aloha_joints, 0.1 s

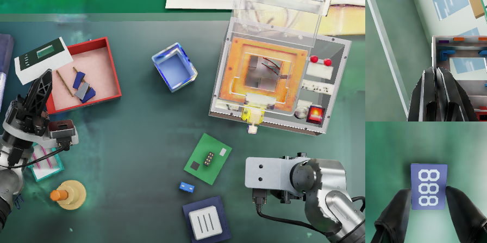R joints -15 -64 26 -23 -10 36 68, 188 -193 22, 0 25 -97, 100 -8 -2, 36. L joints -33 55 -56 29 47 16 61, 352 188 149, 82 -47 33, 51 32 -80, 3. Camera 169 -15 859, 15 -2 -99, -1 -100 1
[-0.583, 0.957, -0.978, 0.513, 0.829, 0.275, 1.063, 0.04, -0.262, -1.123, 0.461, -0.409, -0.180, 0.635, 1.190, 0.44]

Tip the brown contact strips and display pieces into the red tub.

[-0.562, 1.207, -0.975, 0.248, 0.650, -0.024, 0.813, 0.00, -0.070, -1.166, 0.203, -0.569, -0.039, 0.534, 1.119, 0.40]
